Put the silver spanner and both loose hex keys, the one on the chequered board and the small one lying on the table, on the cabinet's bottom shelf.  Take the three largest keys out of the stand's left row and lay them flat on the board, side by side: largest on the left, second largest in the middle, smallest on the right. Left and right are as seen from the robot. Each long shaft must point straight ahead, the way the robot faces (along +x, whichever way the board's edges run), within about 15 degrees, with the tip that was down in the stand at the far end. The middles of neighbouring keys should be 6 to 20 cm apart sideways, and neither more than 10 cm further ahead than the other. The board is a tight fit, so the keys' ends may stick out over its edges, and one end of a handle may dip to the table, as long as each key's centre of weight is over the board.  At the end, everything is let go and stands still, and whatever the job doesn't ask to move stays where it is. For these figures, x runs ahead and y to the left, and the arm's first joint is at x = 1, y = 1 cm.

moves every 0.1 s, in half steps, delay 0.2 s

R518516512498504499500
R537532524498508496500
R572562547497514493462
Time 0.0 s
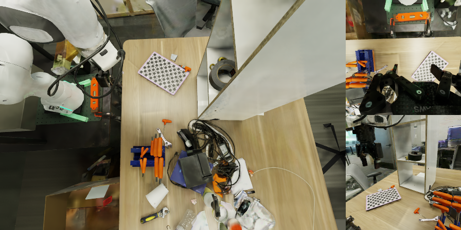C578 R440636318489599498498502600080e331542316

R600586567495520492462
R619608584495524492464
R633618593495528492473
R642620597497530491482
R648618595497530491491
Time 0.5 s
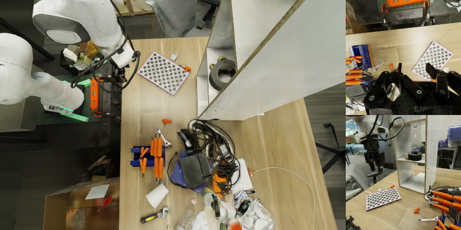C578 R455650328496600495509505599052e348540318

R651618590497528491500
R654618590497528491500
R654620590498528489500
R656622591496530488500
R655624593496530488500
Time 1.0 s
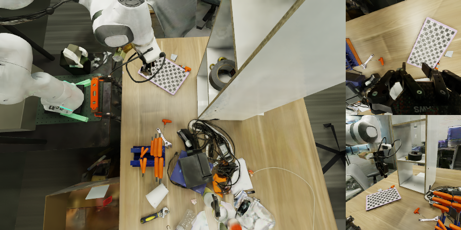C578 R480671344503600493526506596042e380544322

R657624592496530488500
R658624590497530486500
R661624587497530486500
R662624585498528484500
R663626586496528483500
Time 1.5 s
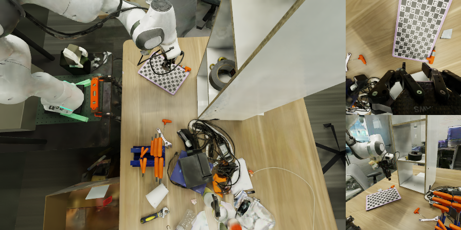C578 R501690359508599491542504591042e406558328

R650628578496526483500
R636632569495522485500
R597618546496516488500
R567602524495510492500
R542564508496506495500
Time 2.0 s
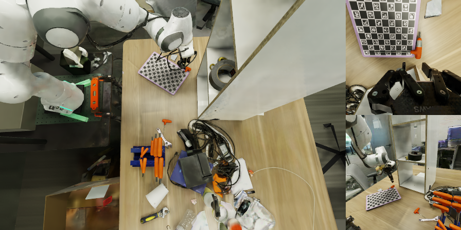C578 R525714374515598489556501583042e424583340

R532530502498502496500
R524506499
R519496500
R513496499
R508500498
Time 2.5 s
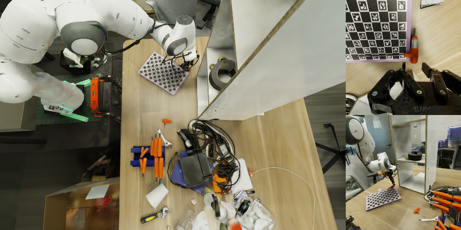C578 R529722376516598489557500582042e428595343

R505502496
R502504497
R499504497
hold
hold
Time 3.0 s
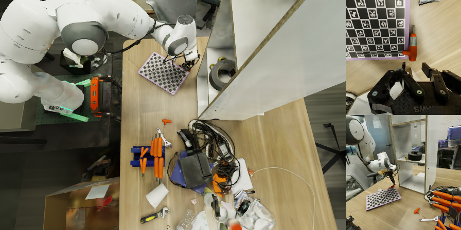C578 R531722376517598488557500582042e428595343

hold
hold
hold
hold
hold
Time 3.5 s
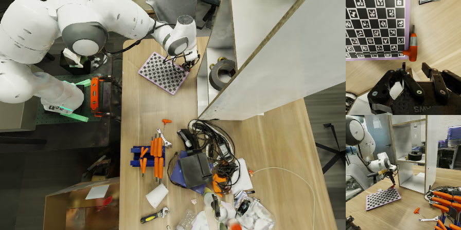C578 R531723376517598488557500582042e428596343

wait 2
R500506500
R500514500
R501522503
R501528503
R504532505
R507532504
R508532505
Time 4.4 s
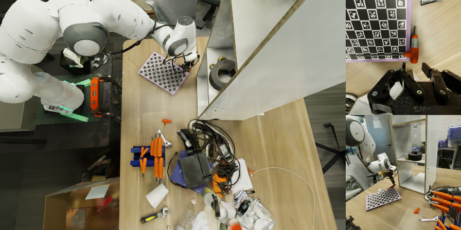C578 R530725375516598487558502582042e429597344

R508530505
R510522507
R510514507
R510508507
R509504504
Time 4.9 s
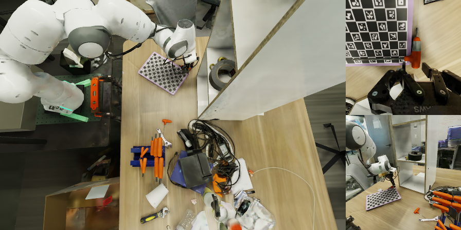C578 R530729375515598487558502582042e429600344

R507504504
R507504504
R507506504
R505504503
R503504502
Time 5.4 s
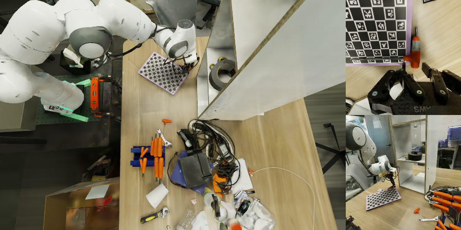C578 R530730376515598487558502582042e430601344

hold
hold
hold
hold
hold
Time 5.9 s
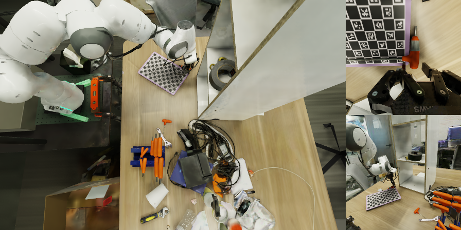C578 R531730376517598488557501582042e430602344

R500498500500500500460
R500498500500500500460
R500498500500500500460
R500498500500500500469
R498468499500498500477
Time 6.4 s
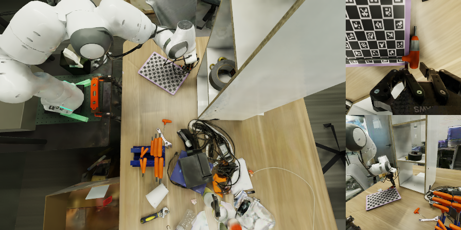C578 R531730376517598488557501582023e430601344

R498438499500498500479
R485428483489470502479
R468430465477442506479
R446450446466418512490
R434468433459408516490
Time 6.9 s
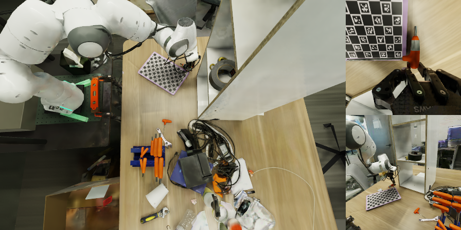C578 R533724376520597487549502587021e429598344

R428478427456402520490
R428482427457400522490
R434480429458398525490
R440480428458396525490
R450478427459396526490
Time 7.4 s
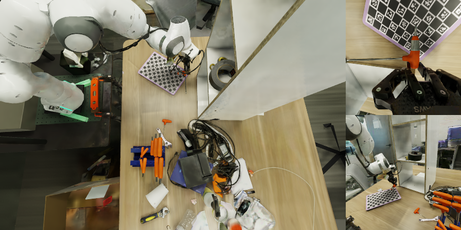C578 R525722366522594474492528596021e426590342

R458478425460396529490
R469480426462396530490
R479480425463396531490
R489482424466396530490
R498484422466396530490
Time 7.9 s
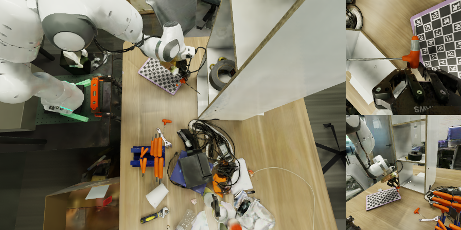C578 R521722352527590465434544561021e425585338

R508486422468396532490
R515486422469396530490
R524486423469394530490
R531488422470394528490
R537492424468394527490
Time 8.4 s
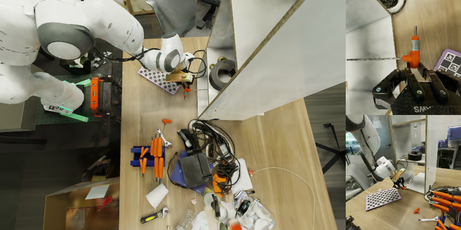C578 R525721338533587464407537506021e427584332

R540496426468394527490
R556502429467394526490
R569506430466394523490
R597518441469408518490
R619528453474422514490
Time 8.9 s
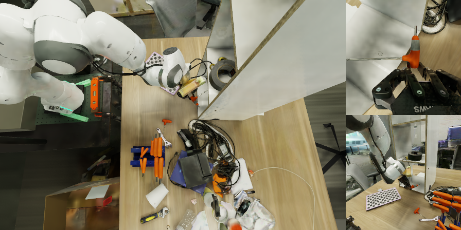C578 R532720322539586469420515441021e429585321

R631538477485448509490
R635548497493470503490
R604554505499486502490
R571556508499492502490
R542542505
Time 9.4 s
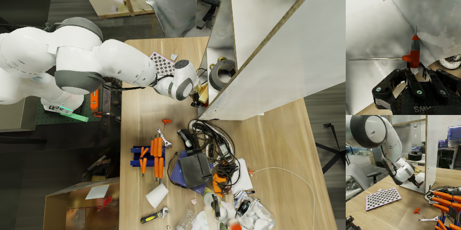C578 R552725313544586473448500415021e434599312

R526524500
R518508498
R514498497
R508500498
R504500500
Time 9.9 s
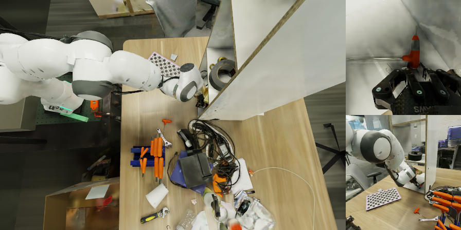C578 R557730314545585474449500414021e436610312

R503500499501500503515
R501500498502500501515
R501500498500500500515
R498500499500500500509
hold
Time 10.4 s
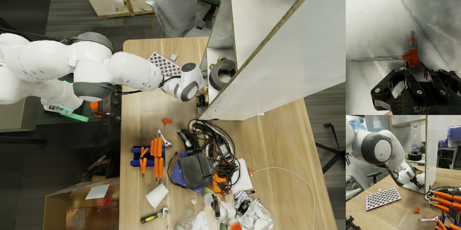C578 R557730314544586474449500414031e436610312

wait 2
R483478508
R467454514
R422434509496502502500
R379418503492502505500
R344408466471508512500
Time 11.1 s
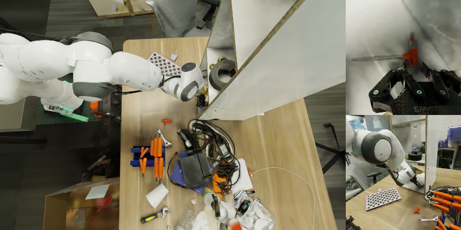C578 R557729315544586474450500414036e436608312

R323404431453514522500
R318402399433522533514
R322400385423524538514
R335394384419528541512
R345394383421530544500
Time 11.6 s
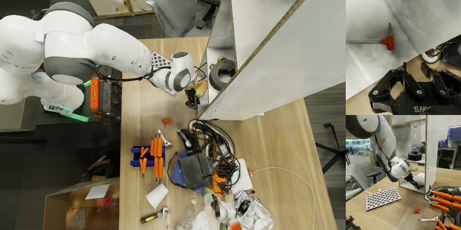C578 R535718307531582452447472420042e430589318

R358384387425534542500
R372376392429536540500
R387362399433538533500
R401354406434540529500
R416362405440536523500
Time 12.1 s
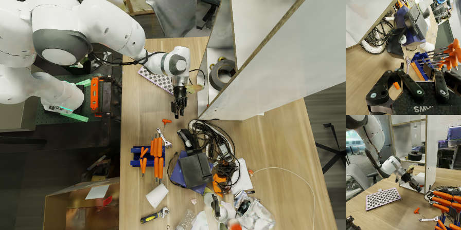C578 R505697285492547412451421463050e427583328

R424376404445534519500
R440420397461524513500
R452456393475514505500
R470480407486506500500
R475488420491502499500
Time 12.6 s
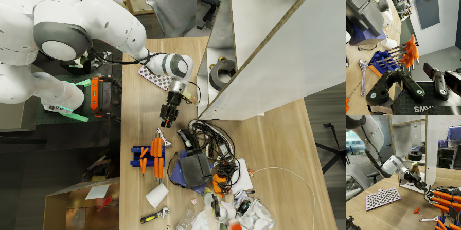C578 R490679267469516406459409498050e427584331

R489488447495498497500
R501488469496494495500
R509488482497492493500
R510488488497492493500
R510488488497492493500
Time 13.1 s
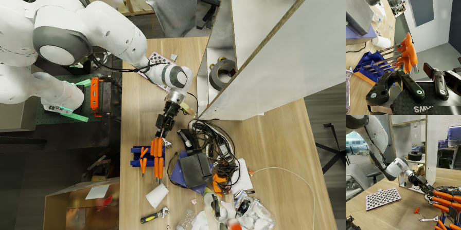C578 R486678259464513407461408502050e428584328

R510488488497492493500
R508490488497492493500
R501490491499496494500
R498490496
R497492501
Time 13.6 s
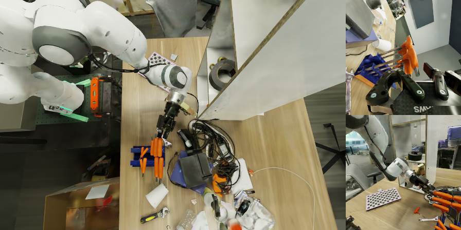C578 R488678257468513406459409502050e427584328

R499494502
hold
hold
hold
hold
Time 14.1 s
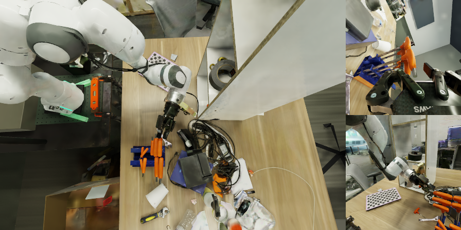C578 R487677257468513406458409501050e427582328

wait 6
R499504494500500500491
R499506487500500500491
R495506482498500499493
R494508477
R492508476
R492510476
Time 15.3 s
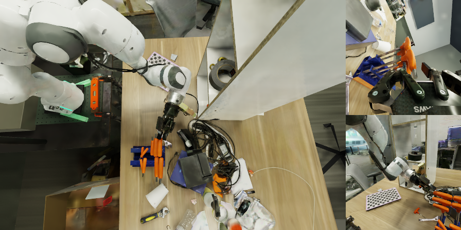C578 R487677256468513406458409501041e427582328

R492510476
R492510476
R495508482
R495506490
R497506493500500500460
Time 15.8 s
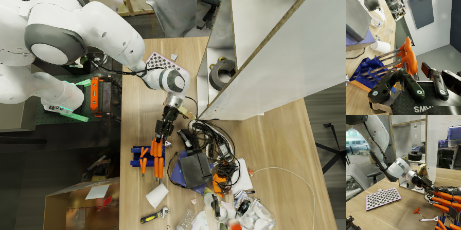C578 R486677252468513406458409502041e427582327

R498504496500500500460
R499504497500500500461
R499504497500500500470
R498502496500500500477
R499502497500500500477
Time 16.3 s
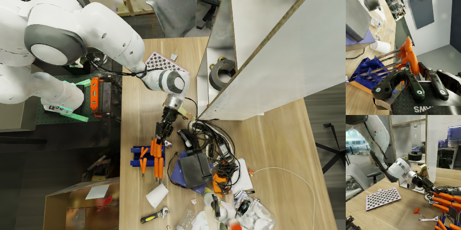C578 R485678251469513406458409502023e427582326

R498502499500500500477
R498502499
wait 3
R497504501
R497504501
R497504501
R497502501
R499486502
R501468503
R501432503
R501396503
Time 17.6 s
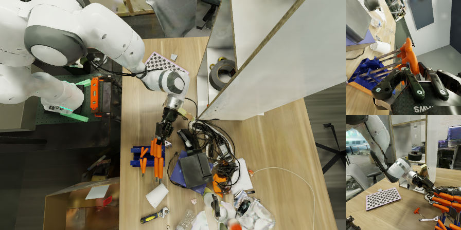C578 R486678251469513406458409502023e426581326

R501360503
R498336503
R497328515497498501490
R497332527498498499490
R503386580500496486490
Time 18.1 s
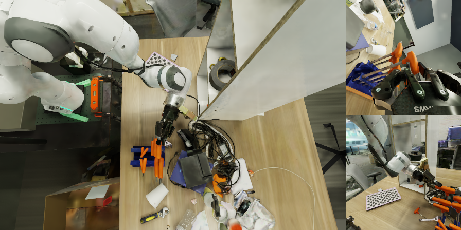C578 R486665250468514406456410502024e422574325

R511436631501494472490
R513484672502494461490
R508512691503498454490
R508524691503500452490
R509524682504502450490
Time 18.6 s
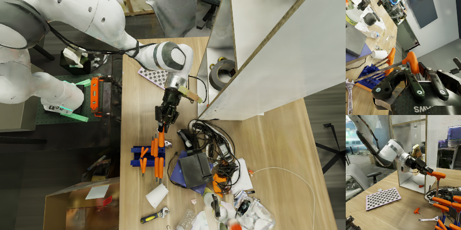C578 R491652267475521405441419498023e414565328

R509528675506506449490
R510532673506508449490
R507540674508510451490
R502548675508510451490
R493558674510510452490
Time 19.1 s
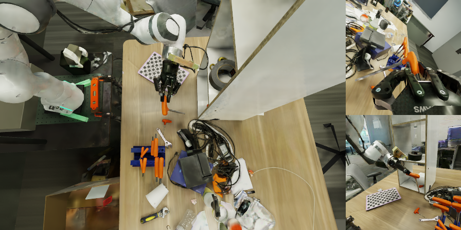C578 R492661301486533407418444493023e412566338

R487564672511512453490
R477572668513512451490
R472576665514512452490
R462580661515512455490
R456582657514512457490
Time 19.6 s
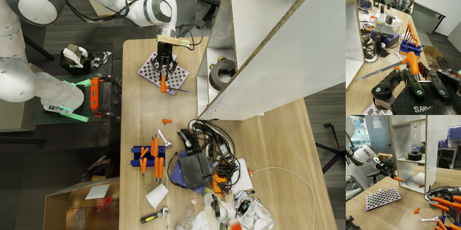C578 R488674333494543410404474493023e412570348

R448584654515514458490
R443586651514514459490
R440586649516514460490
R438588648515514462490
R436588647515514462490
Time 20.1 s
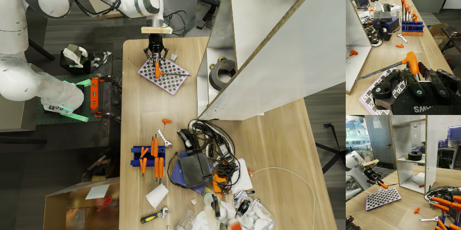C578 R476693364504554416400505499023e410577359

R436590647515516462490
R441592640516516465490
R445596633514516466490
R466592593510512478490
R486586558504508486490
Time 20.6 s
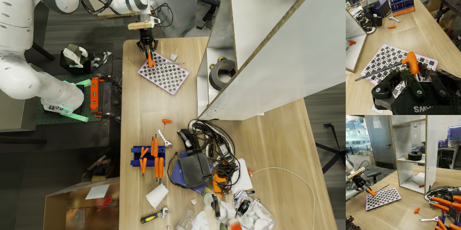C578 R463711389511562422404528509023e407586369

R503568528502506494490
R513550513
R515524510
R512506510
R508502510
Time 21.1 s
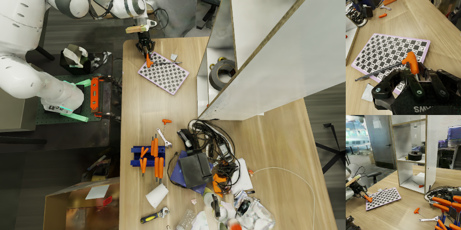C578 R460724395512563424406533512024e407595375

R506502509
R505502508
R505502508
R503502507497500501514
R501500506497498501513
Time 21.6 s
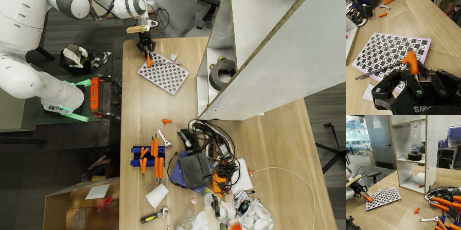C578 R461724395512564424407533514023e407596375

R500500504497498501513
R499498502496498502506
R498496499
R498496496
R498496496
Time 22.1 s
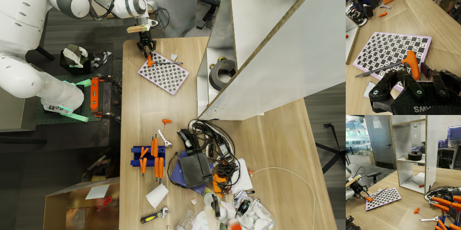C578 R461725397513563423407534513036e406598377

R498496496
hold
hold
hold
hold
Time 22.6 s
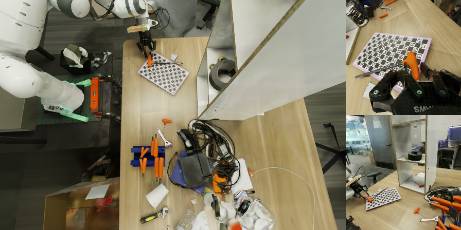C578 R461724396512562422407534512035e406596376

R489468498
R479438499
R488420452495494516500
R497410408490490530500
R511418357486488543515
R523430327484488551515
R529440312484488554513
R532444311486488555500
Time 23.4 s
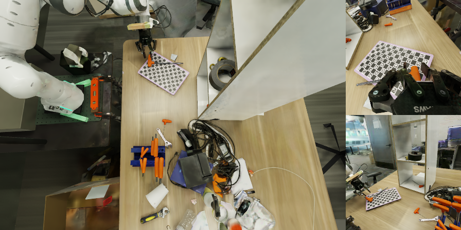C578 R463712382505557418402517506046e408589370

R530444317486486555500
R531440323488484556500
R532440325489484557500
R532440328490484556500
R535440327492486557500
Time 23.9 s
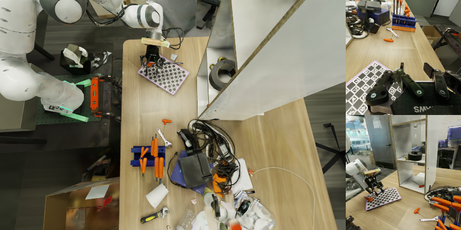C578 R470704351489549413402483503051e414583359

R535442327492488557500
R537444329494490558500
R536446330496490557500
R539446332498492558500
R542446335498494558500
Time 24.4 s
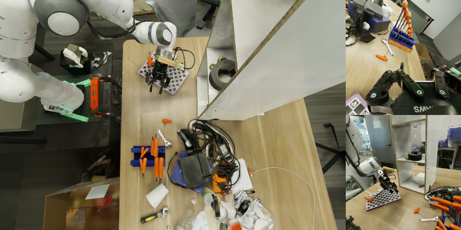C578 R477693315475536410417444501051e420581346

R547446335501496558500
R551450336501496558500
R546462340500498555500
R540472342501498550500
R516492361501498536500
